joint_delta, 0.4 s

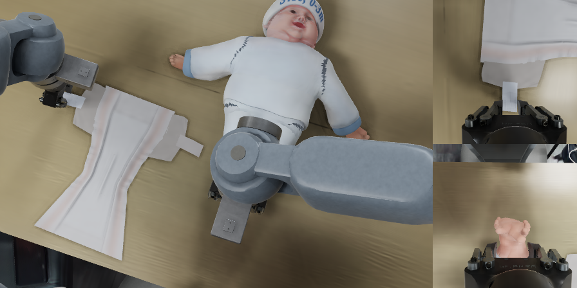R joints -139 -74 98 115 7 -4 -67, 275 26 129, -6 0 -100, 0 100 0, 52. L joints -58 -33 129 -97 -30 23 41, 390 424 17, -1 10 -99, -100 -3 0, 25. Camera 175 31 1090, 20 6 -98, 30 -95 0

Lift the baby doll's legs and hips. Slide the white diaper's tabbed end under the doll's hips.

R500500500500500500500460 L542423448485423557467488
